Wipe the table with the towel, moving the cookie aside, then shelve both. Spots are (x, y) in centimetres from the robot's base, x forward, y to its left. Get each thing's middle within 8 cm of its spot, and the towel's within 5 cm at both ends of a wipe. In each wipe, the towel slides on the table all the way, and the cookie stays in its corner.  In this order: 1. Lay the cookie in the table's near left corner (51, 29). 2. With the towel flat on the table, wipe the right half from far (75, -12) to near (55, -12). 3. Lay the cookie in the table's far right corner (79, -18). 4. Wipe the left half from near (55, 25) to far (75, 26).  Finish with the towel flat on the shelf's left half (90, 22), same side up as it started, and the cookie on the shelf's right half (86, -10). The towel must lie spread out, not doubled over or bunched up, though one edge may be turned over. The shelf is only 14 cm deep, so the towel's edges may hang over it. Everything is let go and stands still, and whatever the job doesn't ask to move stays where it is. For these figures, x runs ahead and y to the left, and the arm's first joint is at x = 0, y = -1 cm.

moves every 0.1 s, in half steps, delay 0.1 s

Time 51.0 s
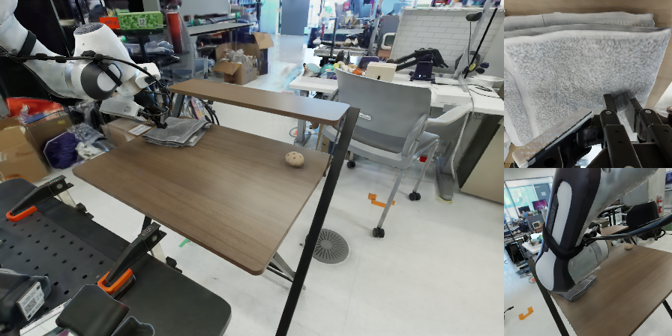C534 R419590450516590540407500537016e384468333

R548372440
R557350429500504500490
R563342421499506502490
R566344418497508501490
R571350417497508501490
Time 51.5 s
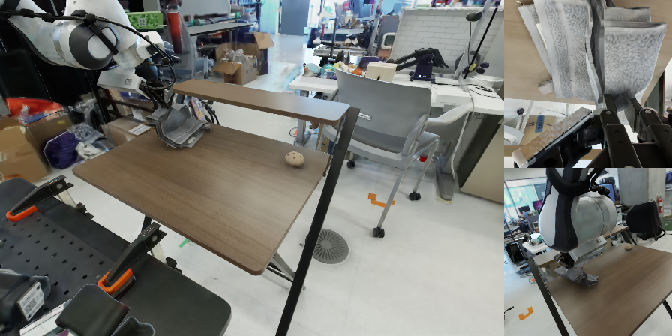C534 R430567444517589542408500539016e388448327

R575354417496510500490
R576358420495510502490
R577356422495510502490
R576356426495510502490
R574354430496510500490
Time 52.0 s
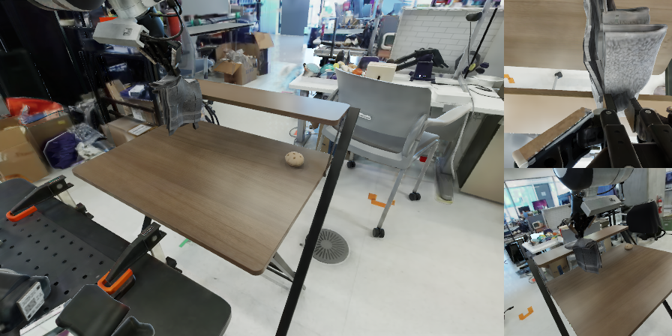C534 R445540432520589541410500544016e391428314

R573354432497512501490
R572356435497512501490
R573358438497514503490
R590374450499514502490
R606390461499516502490
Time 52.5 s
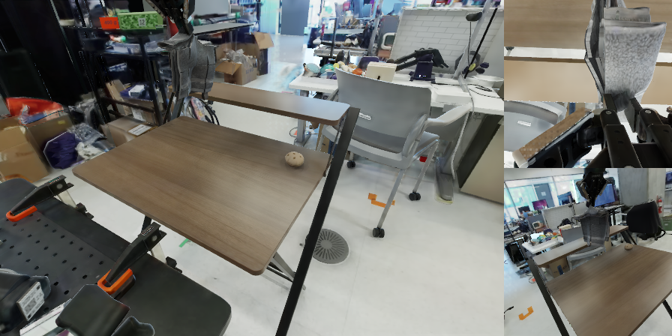C534 R461513421522590539412501548016e395415300

R632432483499512502490
R654464506498508499490
R670500530
R674526552
R676544568
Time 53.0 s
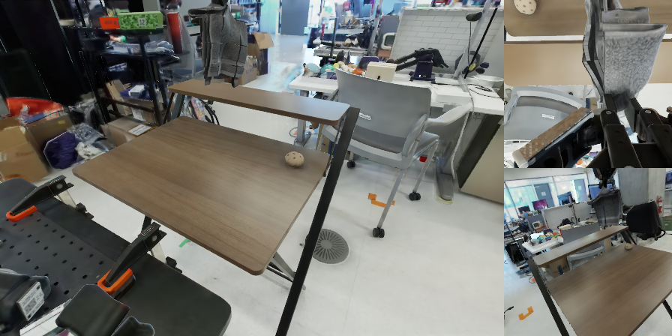C534 R489501414522590537415499552016e405417299

R676552577
R669552582
R664550584
R620546589
R579544595
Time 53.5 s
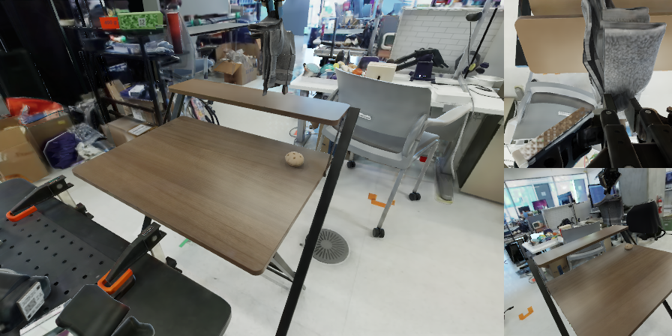C534 R516509419523590536415500553016e418431310

R503544608
R444544618
R396544623
R371542621
R362540617
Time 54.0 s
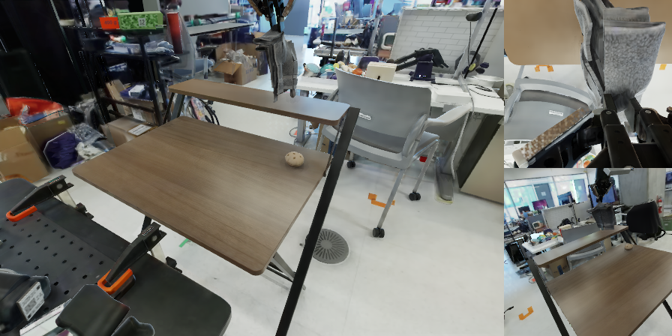C534 R513517434521591537414499551016e423445318

R365540609500506496490
R372544604501506494490
R377546601501506492490
R384554600507506494490
R387564599512506498490
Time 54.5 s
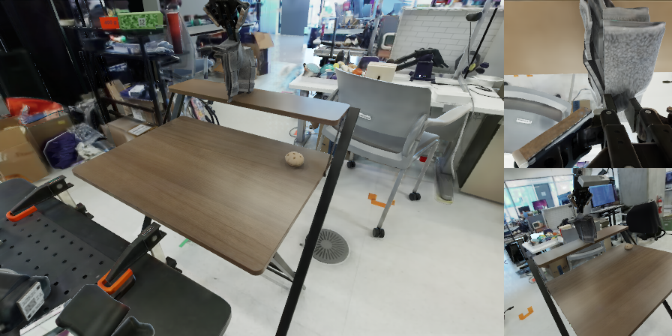C534 R481525453519591538414497550016e412451325

R390576596517504501490
R391586594522502505490
R398598589523502508490
R404604585524504510490
R416610577526504511490
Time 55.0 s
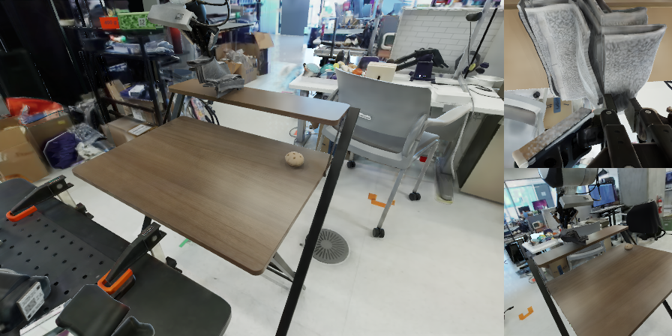C534 R460540467514587547413488548016e406460330

R425612572526504511490
R440602563522504510490
R453590554520502509490
R475558543517504507490
R490532533513504506490
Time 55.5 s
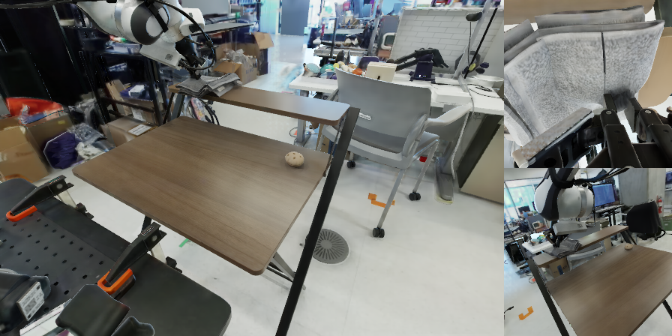C534 R449556474510583555414480547016e405471333

R498514525509504504490
R499506522507504503490
R496506518506502502490
R494510515
R493510512
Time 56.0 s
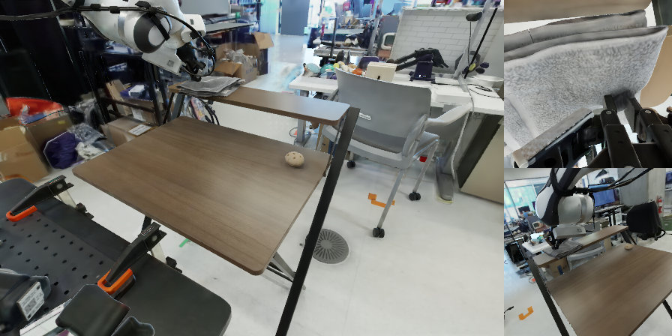C534 R449558476510581557415477547016e406476333

R495504511
R497498507
R500498504
hold
hold
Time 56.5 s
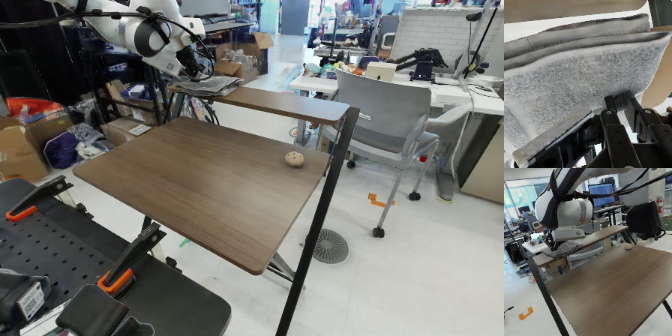C534 R448559478509580559415476546016e406480333

R502498496
R502498496
hold
hold
R497500497
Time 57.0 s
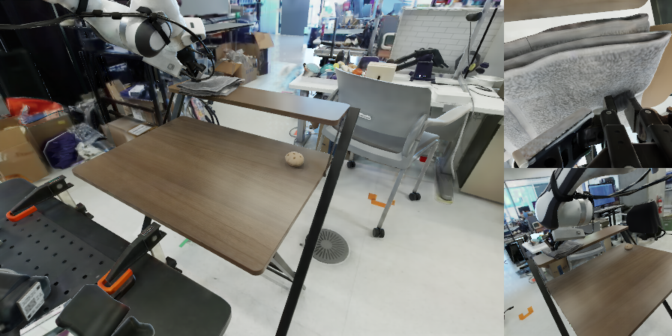C534 R448559478509580559415476547016e406480333

R497500497
R497500497
R497500497
R497500497497500501519
R497500497497500501519
R499500497500500500519
R500500496500500500510
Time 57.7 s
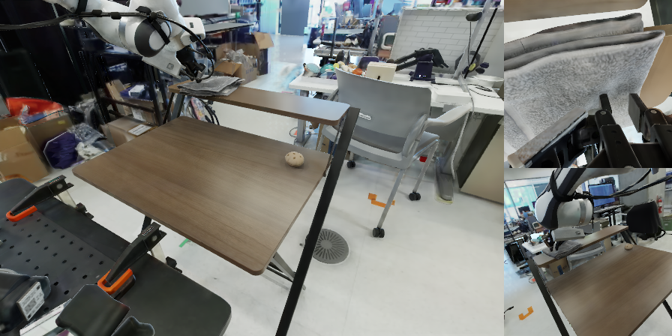C534 R448559478509580559415476547029e406480333

R502500494
R502502494
R502502496
hold
hold
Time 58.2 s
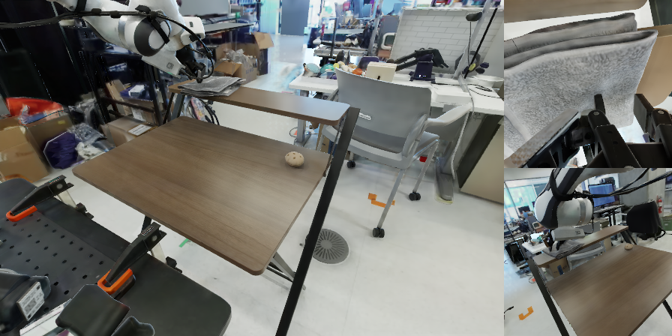C534 R448559478509581558415476547034e406479333

hold
hold
hold
R497474492
R493446482
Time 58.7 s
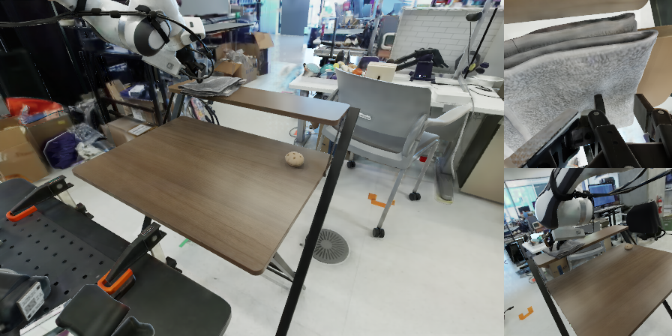C534 R448559478510581558415476547034e405476333

R496424463
R499408447497500501500
R518424418494500499500
R536448393490502498500
R555474369488504497500
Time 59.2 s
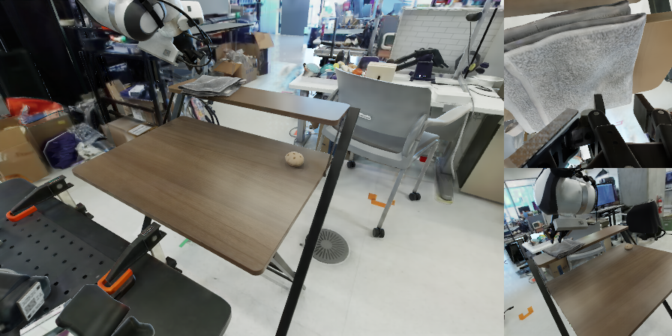C534 R451548471511581558416477549034e405463331

R570490354488506497500
R577496348488506497500
R577496348490504498500
R578496355490504498500
R580496362490504498500
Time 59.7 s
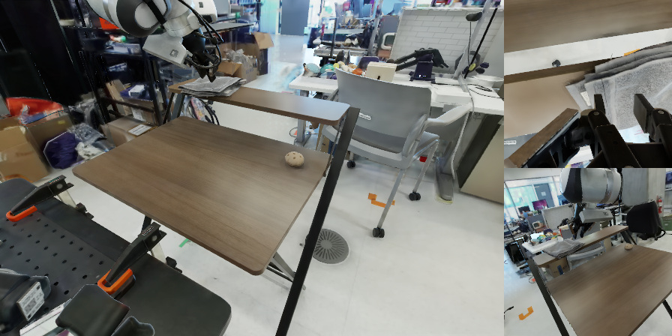C534 R466550445516585550418483555034e408445323

R586502374490504498500
R590508382491504496500
R598518394493504497540
R603528403493506495540
R610538417493506495540
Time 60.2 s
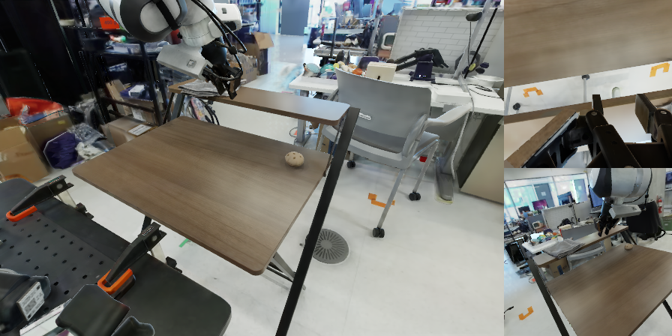C534 R486556417520589541421490561047e417436315

R615544426493506495540
R621552437494504493532
R628560442494504493524
R632566448494504493515
R636568452495504491506
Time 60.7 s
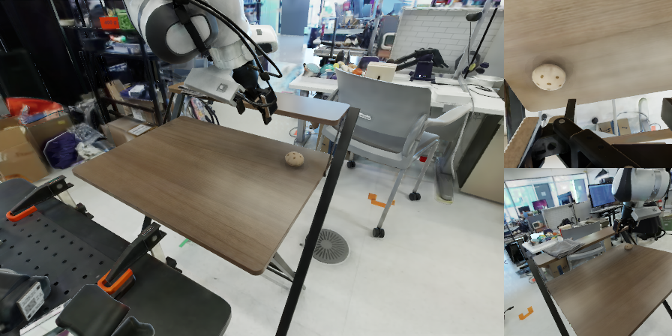C534 R505566396523592532425496566088e426439313

R622558470495502491500
R608548484497500492500
R577530508499498493500
R552514525501496494500
R538502534502496494500
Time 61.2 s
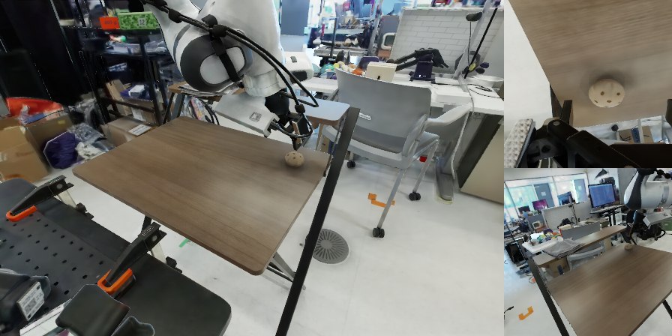C534 R518575387525592528427499568088e433446312

R531498535502494494500
R528496532502494494500
R527496529502496496500
R523494523
R518490519
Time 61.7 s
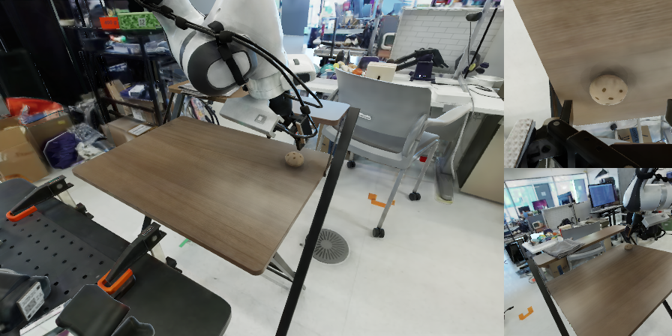C534 R520576389526592529425501566088e434448313

R512490512
R506492507
R499494502
R496498498
R494500498
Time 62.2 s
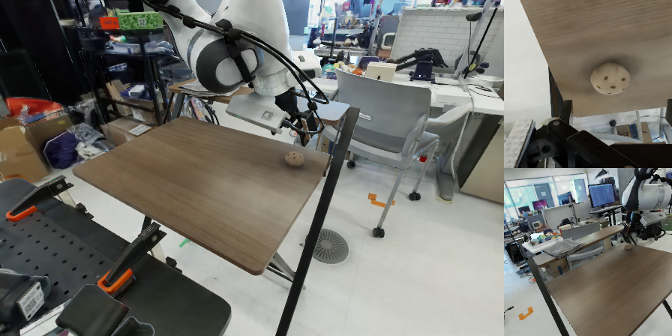C534 R523575391527592530425500566088e435450313

R494500498
R494500498
R494500498
R495500496
R497500497
R497500497
R497498497
R497498497
hold
R498496499
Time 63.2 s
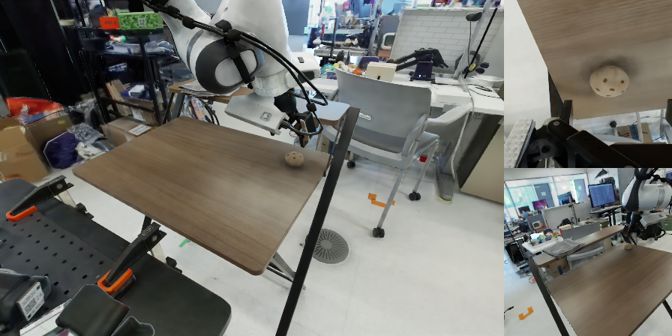C534 R522576391526592530425500567088e435451313

R500496500
R500494500
R507518509
R514540517
R525570528
R536596537
R539600541
R540592539
R538574534
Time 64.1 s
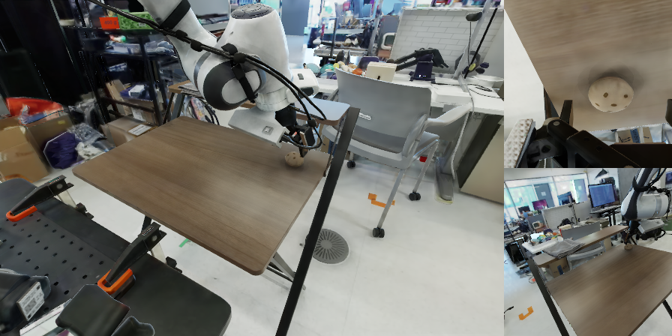C534 R524585394526592529425501567088e437459315

R535560530
R528540525
R524526519
R520518515
R517512512
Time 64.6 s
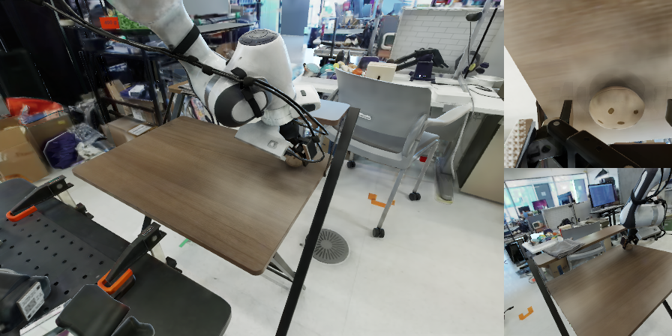C534 R527593397527592529425501567088e439469317

R513512510502500501460
R512512507500500500460
R511512505500500500460
R507510503501500498460
R506506502501500498460
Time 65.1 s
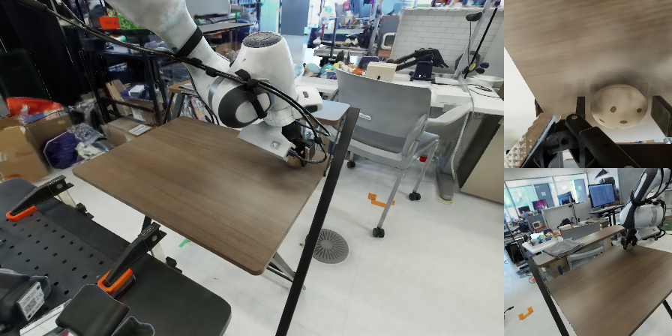C534 R528594398527592530425500567061e440471317

R504502502501500498460
R501498503500500500460
R500496500500500500460
R499498497500500500460
R499498497500500500460
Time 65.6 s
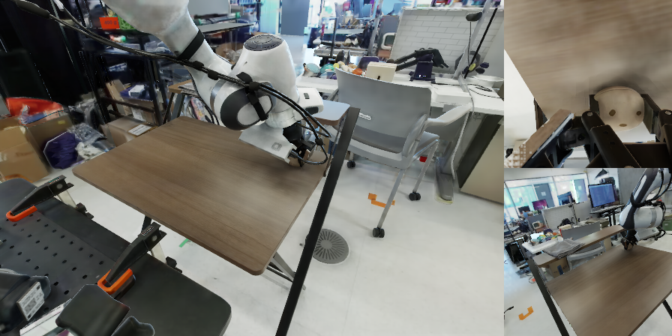C534 R529595398527591530425500567044e440473317

hold
hold
hold
hold
hold
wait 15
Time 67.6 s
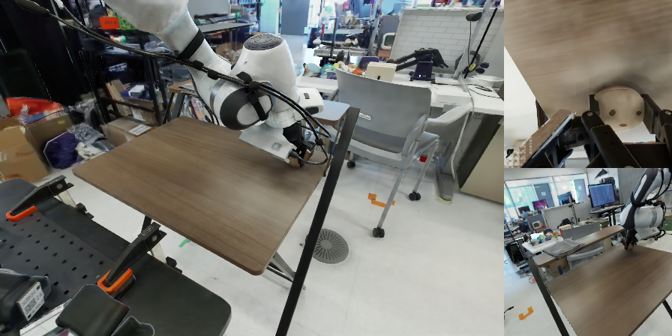C534 R529595398527592530426500567044e440472317

hold
R493468501
R487436501503498499490
R478386501503496497490
R468350499503494497490
R459328504503494497490
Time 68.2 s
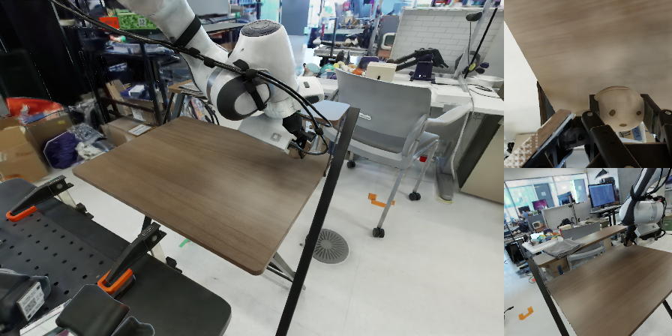C534 R528586399529590532425500566044e439465316

R453320508503494497490
R455338524501494498490
R461360535498494499490
R482410566498496499490
R502452595500498500490
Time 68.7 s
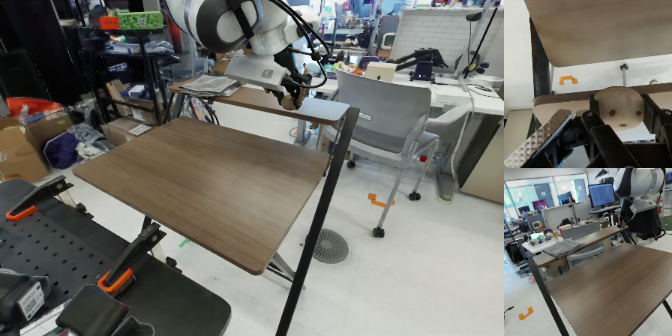C534 R523554406530588538422500563044e432445313

R522492619501500498490
R540516638502500496490
R545546618
R539568596
R531578564
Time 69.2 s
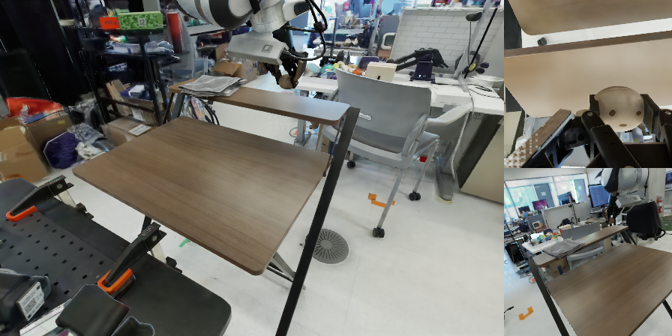C534 R524550424529587540421499561044e431453317

R523574543
R518562530
R516550524
R515530520
R514518517
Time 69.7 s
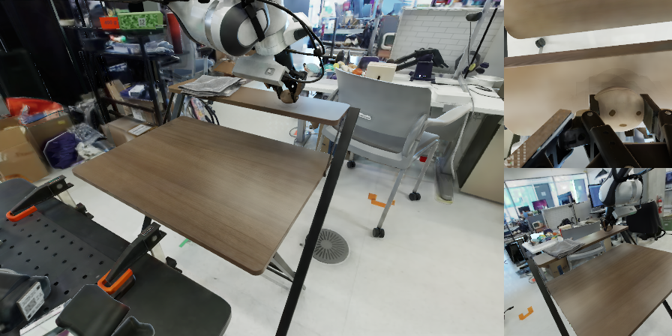C534 R525560428530587539421500561044e433465320

R513510516
R511508514
R510508513499500497531
R508508512499500497531
R507498514501500498531
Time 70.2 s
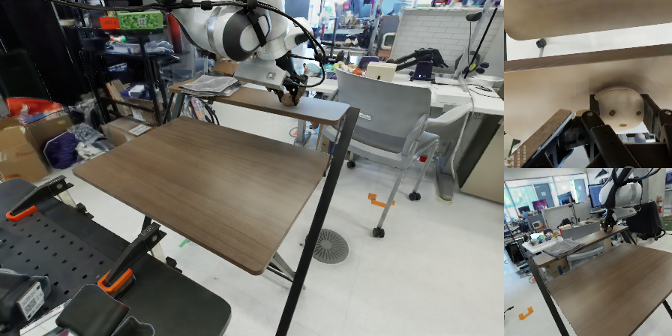C534 R526563428530587538421500561051e433468321

R504490515501500498524
R502486512503500499515
R499488506500500500506
R497494501
hold
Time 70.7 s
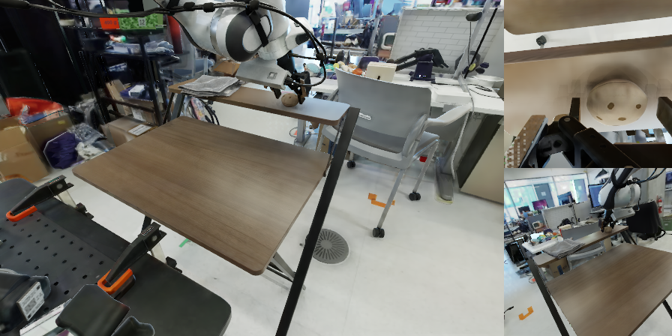C534 R527562430531587539421500562075e434471321

R497502497
R497502497
R497502497
R497502497
R497502497
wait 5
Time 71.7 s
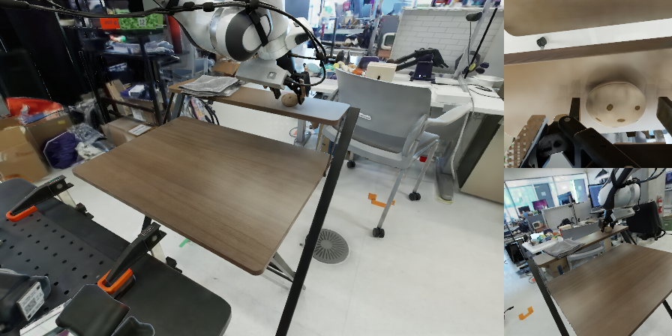C534 R527562430531587539421501562075e434471321

hold
hold
hold
hold
R500496500
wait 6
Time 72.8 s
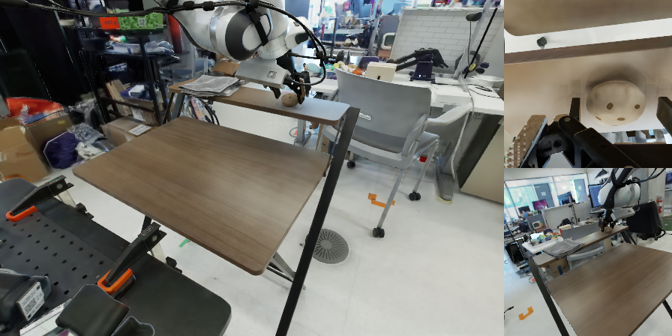C534 R527562430531587539421500562075e433470321

hold
hold
R493480491500500500513
R486460481502500501513
R474426465502498501510
R463400449
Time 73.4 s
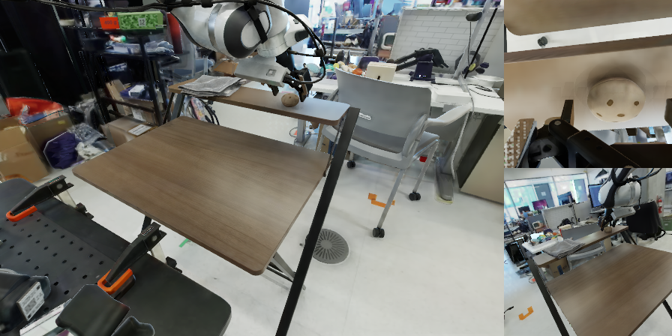C534 R526560429531587539422501562087e433466321

R452384435
R443378425
R444394428
R446414433
R460448452
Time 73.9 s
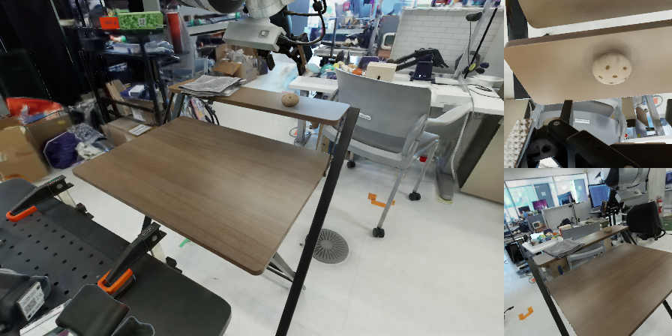C534 R522539420531587539422499563088e428445315

R473476471
R487496485
R495504496500496496500
R501504503500496496500
R503500508500496496500
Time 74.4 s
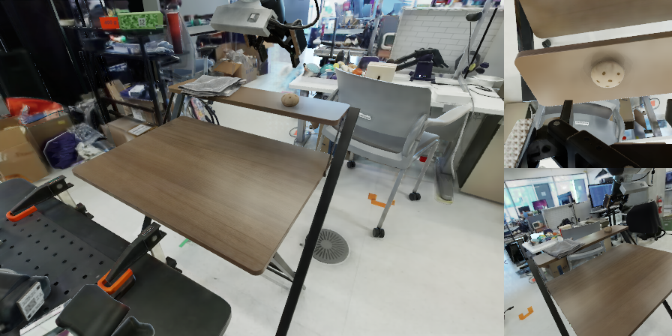C534 R517535414530587539422499563088e424435311

R505496509
R506496507
R507496505
R507498505
R505498504
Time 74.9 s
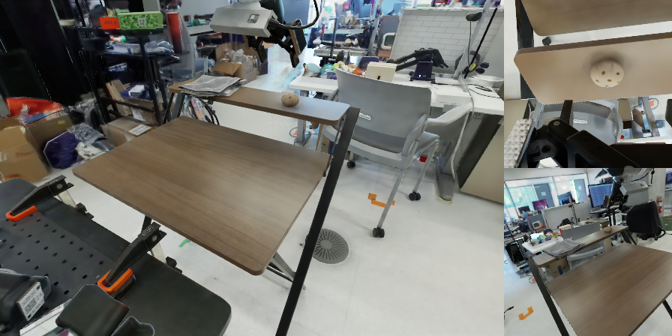C534 R517535414530587539421500561088e424435311

R504500506
R502502505
R501502503
R501504503
R501504503
R502506501
R502504501
R502504501
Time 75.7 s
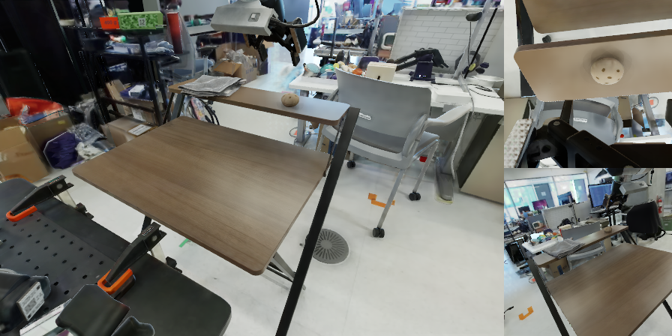C534 R517534415531587539421500561088e424436311

hold
hold
hold
hold
hold
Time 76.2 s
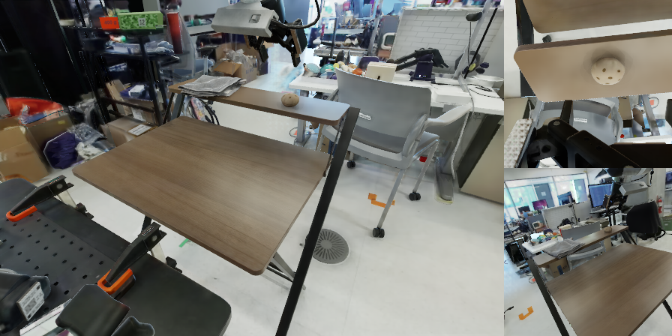C534 R518534415531587539421500561088e424436311

hold
hold
hold
hold
hold
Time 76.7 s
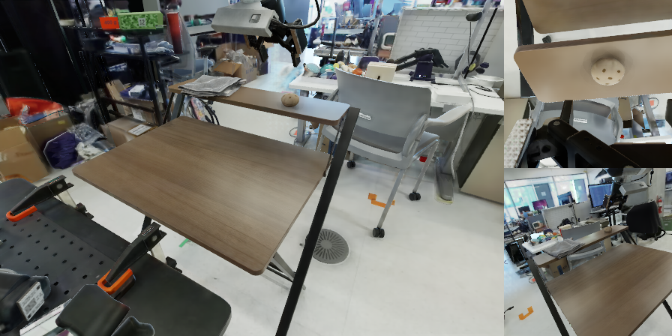C534 R518535415531587539421500561088e424436311

done
